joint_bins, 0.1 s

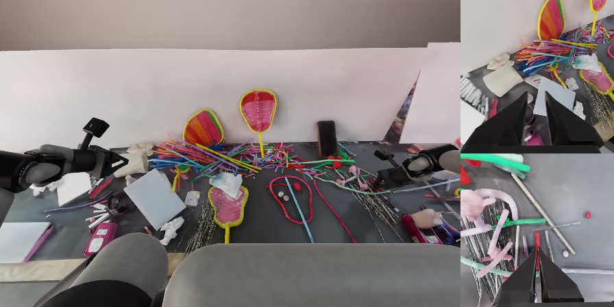R joints -42 60 -58 -55 56 30 -28, 460 -520 14, 29 5 -96, 17 -99 0, 3. L joints 45 65 74 -133 56 56 -43, 420 394 204, 65 -31 -69, -42 -91 1, 30. Torso joints 590. Base. Camera 66 61 592, 70 0 -71, 0 -100 0

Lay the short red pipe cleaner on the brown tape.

132 135 127 122 132 110 128 0 128 128 128 128 128 128 128 85 128 128 128 128
